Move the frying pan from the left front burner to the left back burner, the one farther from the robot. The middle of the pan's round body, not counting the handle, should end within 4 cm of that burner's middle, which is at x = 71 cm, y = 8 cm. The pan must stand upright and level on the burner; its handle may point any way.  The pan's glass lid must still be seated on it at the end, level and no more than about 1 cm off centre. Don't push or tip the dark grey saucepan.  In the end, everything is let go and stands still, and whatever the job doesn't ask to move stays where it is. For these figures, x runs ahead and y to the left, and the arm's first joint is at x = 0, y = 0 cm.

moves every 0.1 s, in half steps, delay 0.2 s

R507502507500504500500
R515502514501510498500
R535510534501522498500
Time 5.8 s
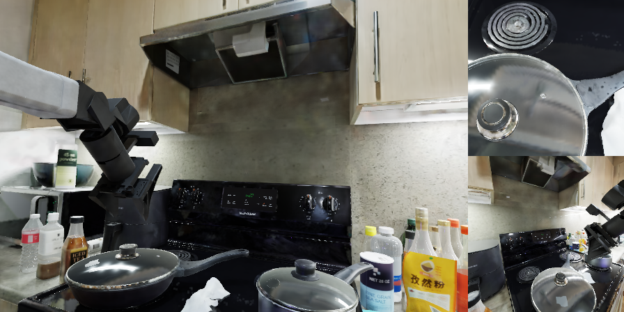C496 R444527384515567573598502478073

R555520552502532497500
R578542574502548497500
R595558585500558496500
R608570595503568495494
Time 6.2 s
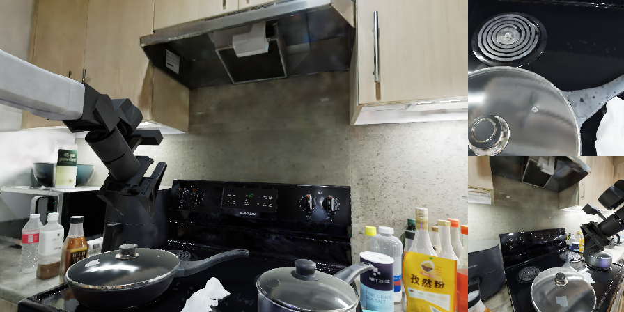C496 R449528390523565572595501469073

R615574602507574493494
R617578599510574492494
R615580595511574490500
R605574581511568490500
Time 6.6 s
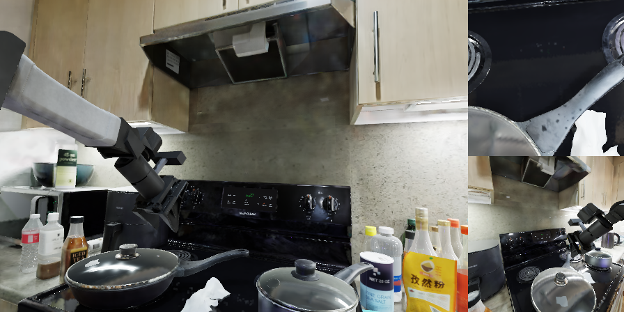C496 R462539403542566563584499445064

R592570571511562490500
R570554547510548492500
R553544532508538495500
R535532513504526498500
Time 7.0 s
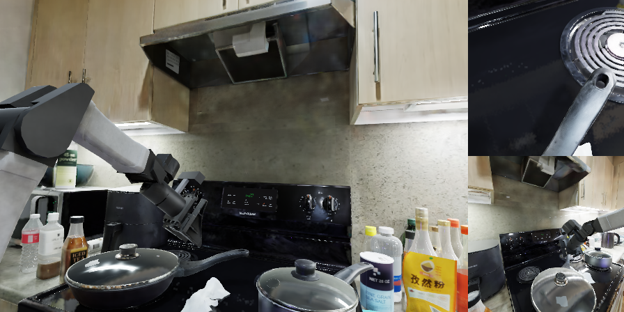C496 R477551418563561548562498422065

R525524506501518498500
R514524500498512499500
R511528498496508500500
R509532497496506500500
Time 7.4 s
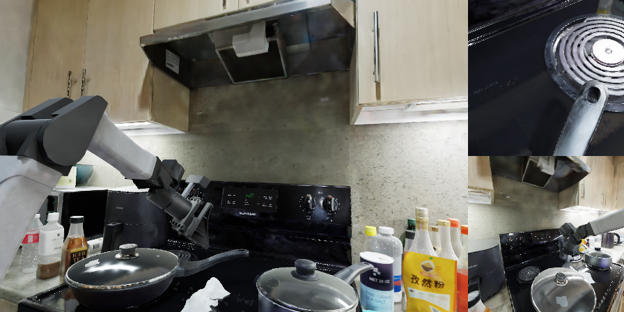C496 R480551420567558545556500417065

R508532498496506500500
R507530497494506501500
R505524496494504501500
R503512495
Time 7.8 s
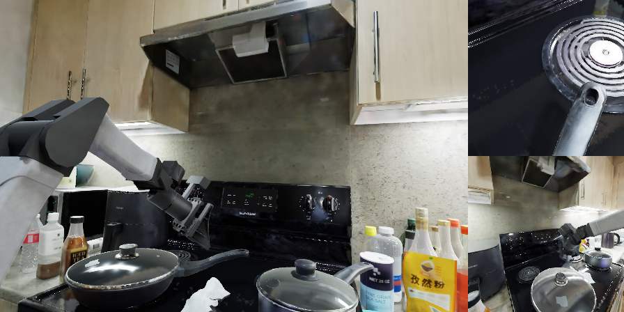C496 R480552420569558544554499416065

R500500496
R499498497
R498498496
R497498498
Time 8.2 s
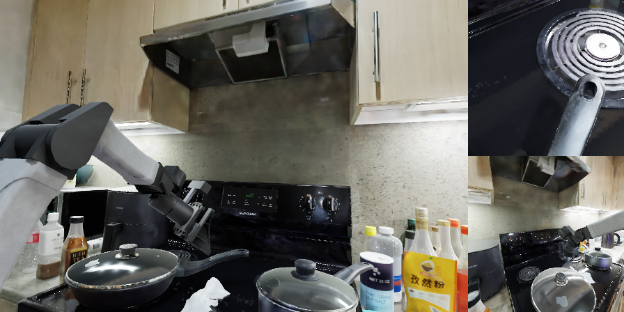C496 R481555420569559542553498415065

R497498498
R498498496
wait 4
R500510500
R506522502
R509536504
R512552508
R513560509
R512568508
R505562522497496501500
R500550538499492502500
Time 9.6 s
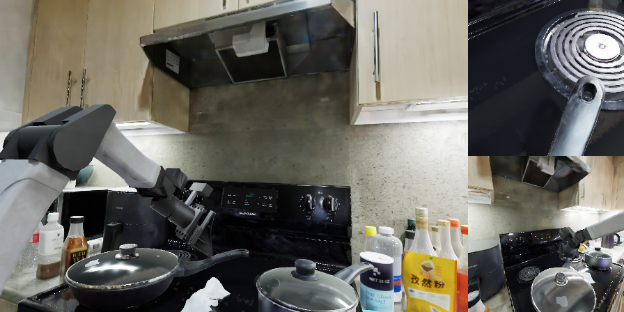C496 R483557420570558542552499415065

R492536561500488500500
R486518581502486501500
R475504594504482500500
R461502594502480501500
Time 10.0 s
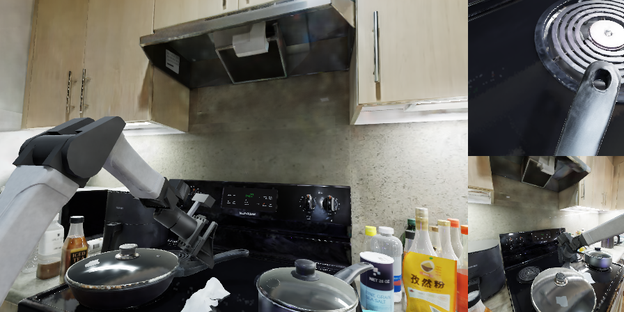C496 R484565425570559541552498415065

R447508587499478502500
R440516583494478501500
R432520575493476503500
R429524573491476503500
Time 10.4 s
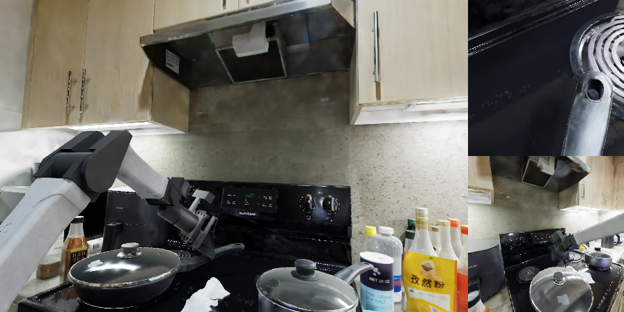C496 R481562438568556547556501417065

R426528564489478502500
R422532559488478504500
R426536545486480503500
R430538536486480503500
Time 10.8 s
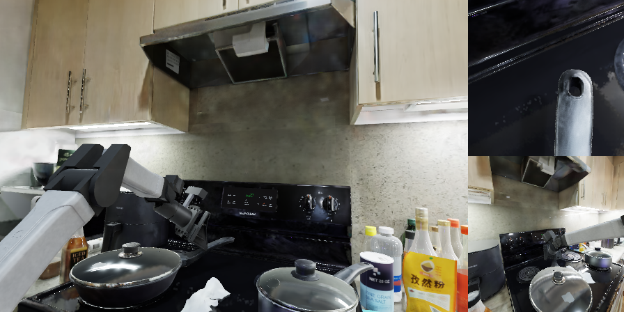C496 R475560449566555552561502421065

R446532513486484503500
R464526496488488504500
R480508483488492504500
R492488476488496504500
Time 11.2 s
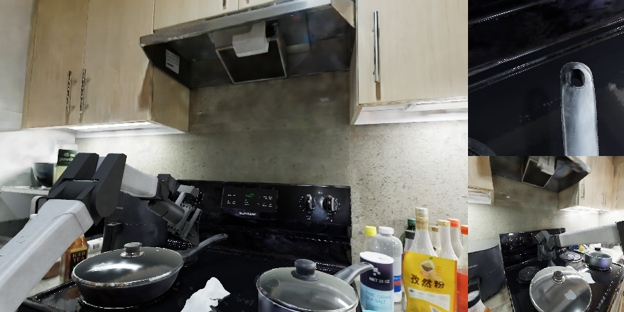C496 R466560455562555555566501425065

R487470475489496502500
R485448479493496503500
R489440484498492506500
R493438488505490510500
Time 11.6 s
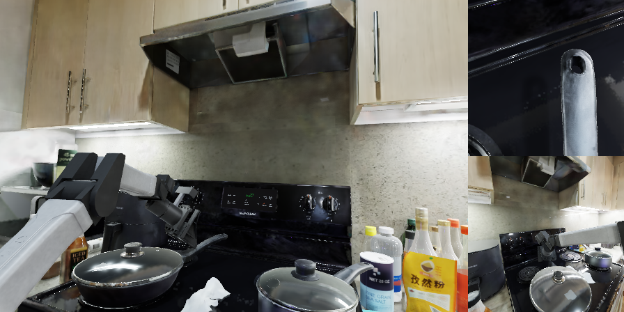C496 R466561452562558552566498425065

R501440487512482522500
R507440485520476532500
R523448479528468544500
R530452486539460554500
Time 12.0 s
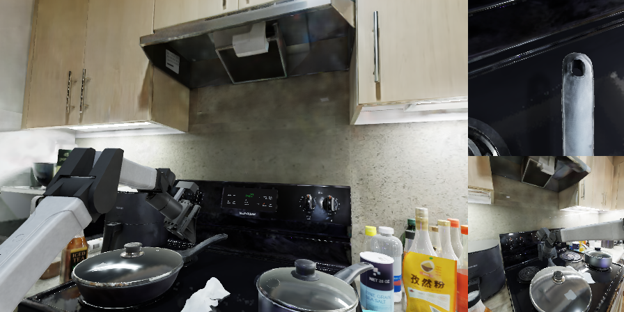C496 R465556450556562555569502427065

R528462497549452565500
R518466505556444572500
R502474511560438577500
R488476511565432580500
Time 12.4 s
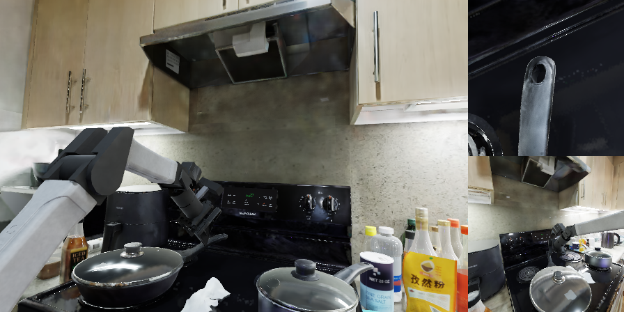C496 R476554443533566567572529436065

R476482515565430580495
R469506515562430581495
R459540512553432577500
R454548509548434574500
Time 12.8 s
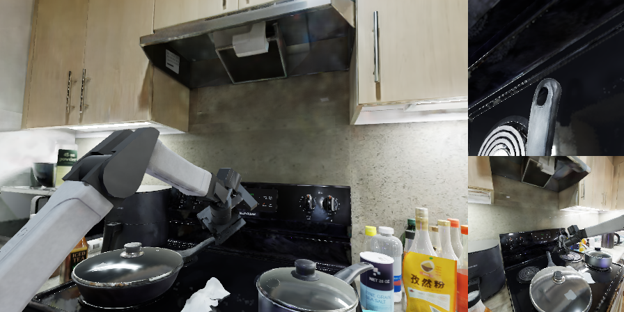C496 R484551443494547588563570466059

R455526507545442562500
R464496508547450549500
R473472504542462531500
R479464499536470518500
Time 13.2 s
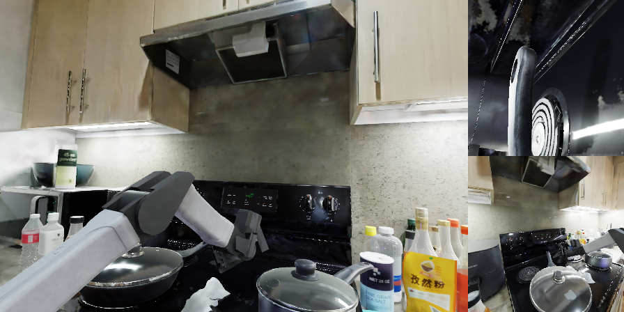C496 R480565445457518589531595495058

R483466494523478508500
R488478492518484502500
R490492494510488499500
R490506494506490499500
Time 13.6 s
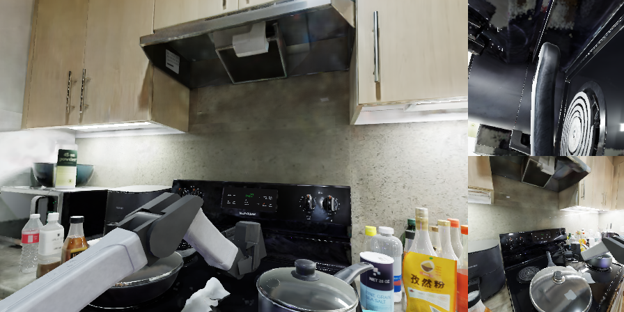C496 R478561446449504586523597509058

R492516495503492499500
R494518494503494499500
R496518495
R497512498
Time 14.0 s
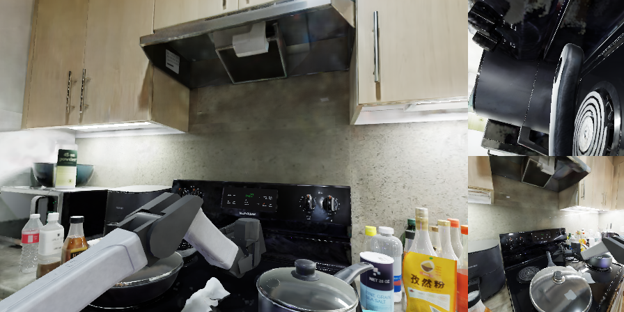C496 R478559445446501584522597513058

R498504499
hold
R500494500
R502496501
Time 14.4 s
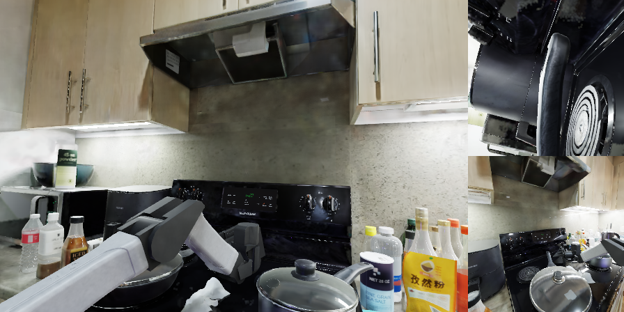C496 R477561445445501584522597513058

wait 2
R494502506
R488508511
R482514517
R477518521
R469520525
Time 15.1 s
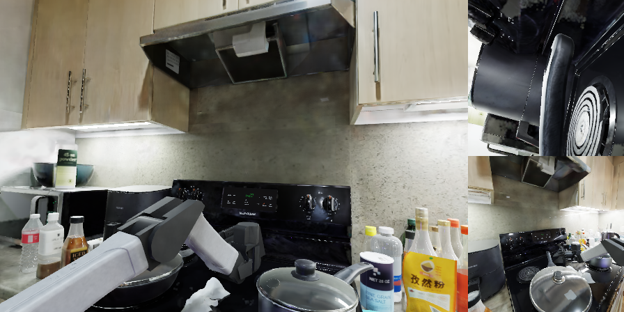C496 R477561445445501584523596514058

R464520529
R462516537
R460512543
R458508547499506502500
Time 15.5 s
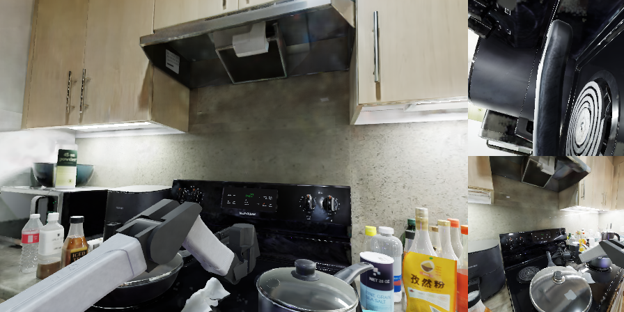C496 R473563447443501582522596515058

R458508547499508502500
R464510541498508503500
R472512537498508503500
R482512529498508503500
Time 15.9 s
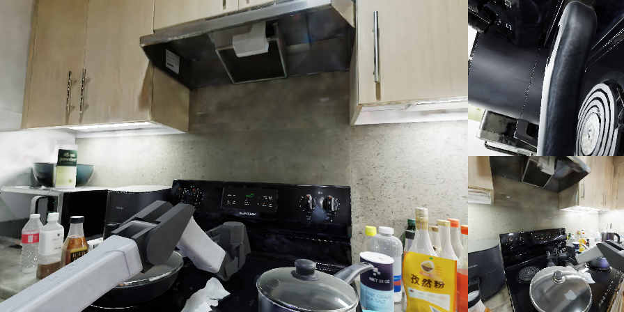C496 R466562453443500582523596516058

R490510522498508503500
R496510517498506503460
R499508513498506503460
R498508511496506502460
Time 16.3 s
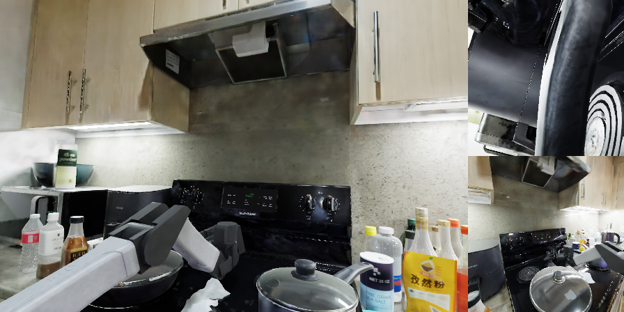C496 R462563456443499582522596516052

R497506508496504502475
R496496507494502506483
R496498507492504509483
R496498507492504509483
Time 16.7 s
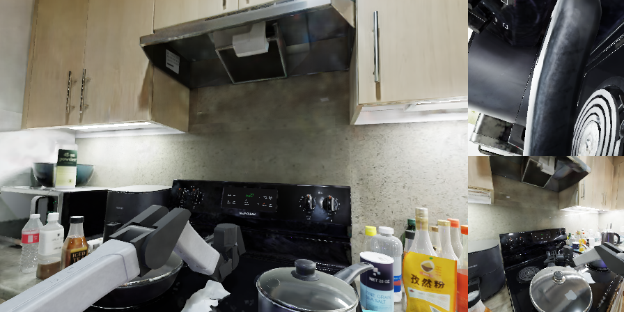C496 R463564456444499583525595518017

R496486507490504512490
R496476507486502517490
R496458507486502522490
R496440507485502526490
R496420507486500529490
R497402505488500530490
R496396507489500528490
R496390507489500528490
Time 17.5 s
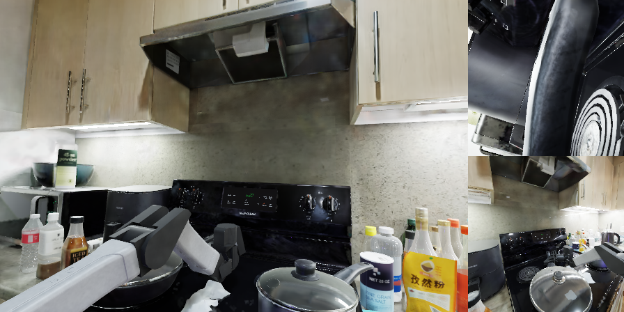C496 R463564456444499583523596518017

R497392505490500527490
R498394503490500527490
R500394504490500527490
R501394503490500527490
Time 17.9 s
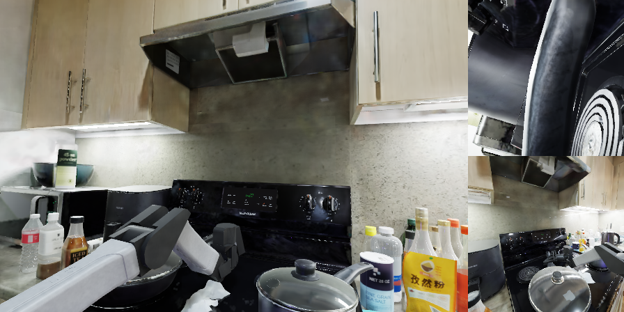C496 R462564457444498583523596517017

R501394503490500527490
R501394503490500527490
R501394503490500527490
R501396503491500525490
R500400500491498525490
R500404500490498522490
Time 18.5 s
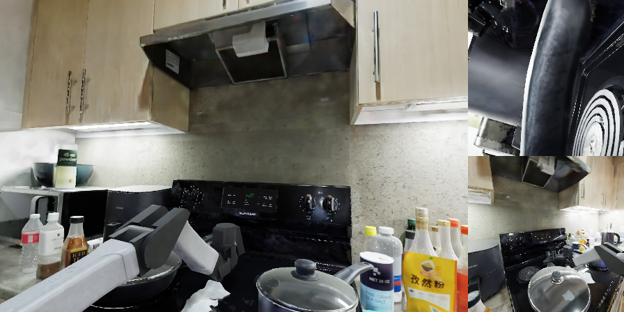C496 R462563457445498583522596516018

R499422497490498522490
R498448496488498523490
R499480497486498522490
R499512497484498521490
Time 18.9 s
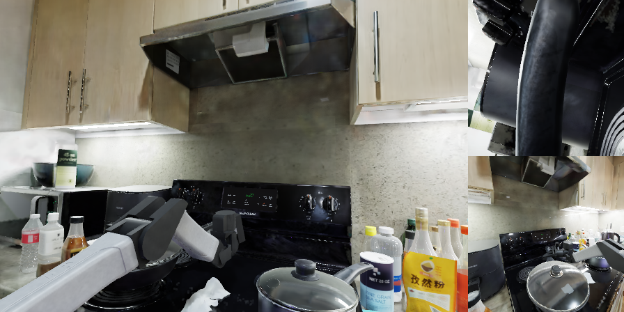C496 R462552458445495583521596519019

R499530497483498520490
R499532497484498518490
R499532497484498518490
R499530497484498518490
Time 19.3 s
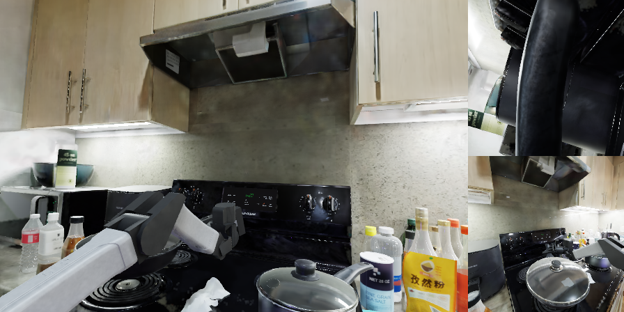C496 R462547458445494583520596520019

R499530497484498518490
R499528497484498518490
R501528498484498518490
R501528498484500518490
R500526500485500516490
R500520500485500516490
R500512500488500516490
R501502498489500514490
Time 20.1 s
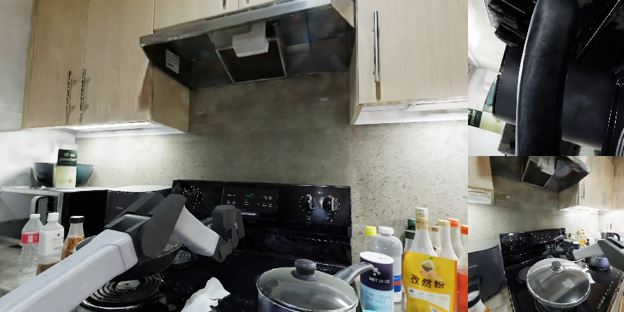C496 R462549458444495583519596518019

R501494498491500513490
R500490500491500513490
R500490500491500513490
R500488500491500513490
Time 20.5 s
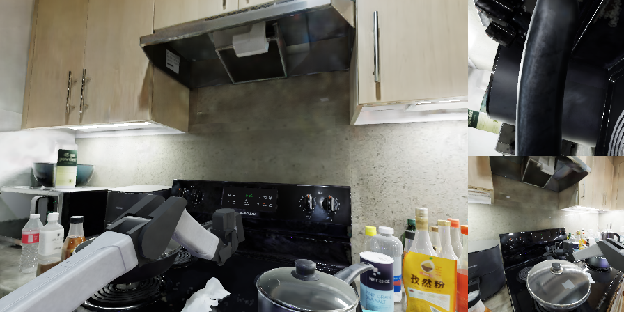C496 R462552457444496583518597517019

R500488500491500513490
R500490500491500513490
R500490500491500513490
R500490500491500513490
R513488506491506513490
R523488512491512513490
R544486524494524513490
R562484533496536514490
R577480540500544512490
R588478540501550510490
R589476538502552508490
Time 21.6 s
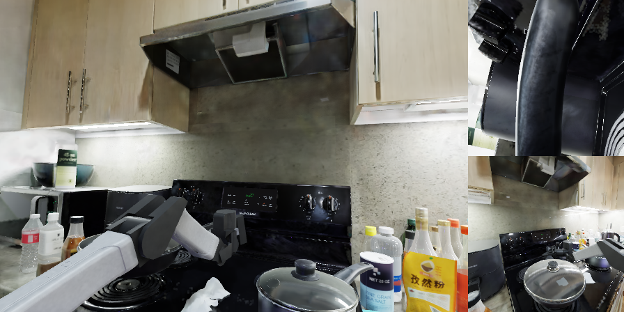C496 R465553460452497588517598512019

R587472535506552506490
R578468531511550502490
R568462527513550499490
R561456523517548496490
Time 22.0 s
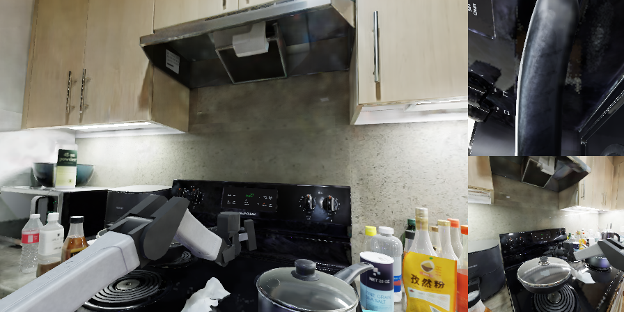C496 R479556466480502598515599501019

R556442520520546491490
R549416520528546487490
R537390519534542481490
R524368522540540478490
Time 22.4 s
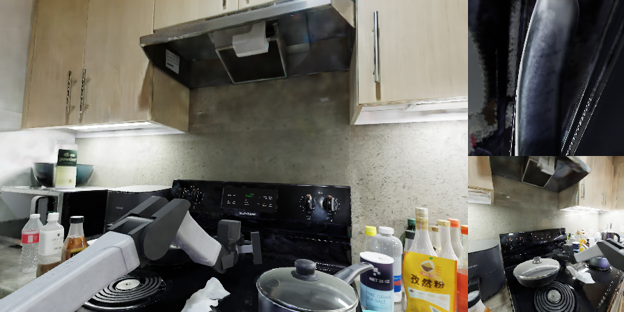C496 R489566468505512599511599487019

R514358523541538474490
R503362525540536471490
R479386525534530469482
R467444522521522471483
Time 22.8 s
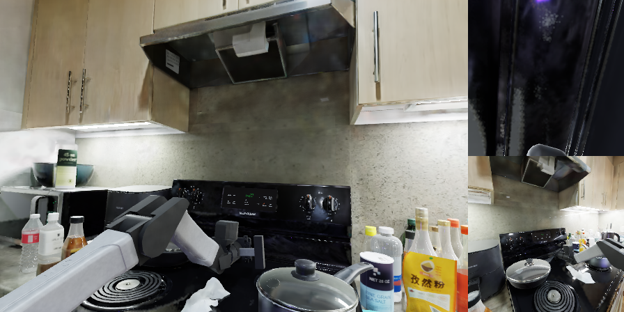C496 R501559470534508594507599490017

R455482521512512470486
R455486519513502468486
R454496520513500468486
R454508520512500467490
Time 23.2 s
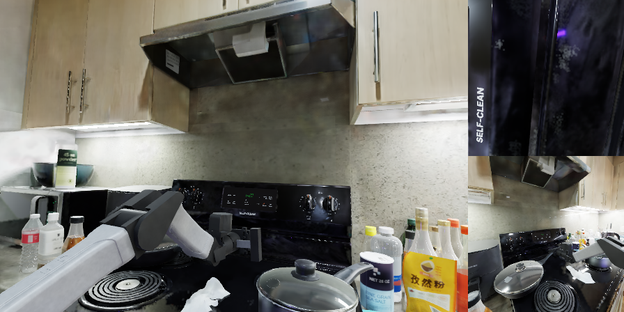C496 R502557470543506590505599491014

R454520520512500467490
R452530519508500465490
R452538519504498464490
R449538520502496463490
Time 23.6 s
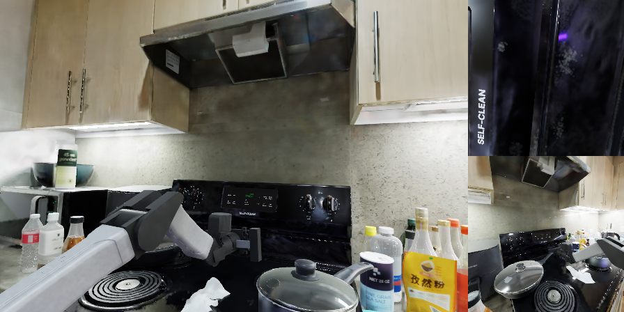C496 R502557470545504589506600492014

R448542519498494463490
R448546519494494461490
R448552519490494460490
R448556519487494458490
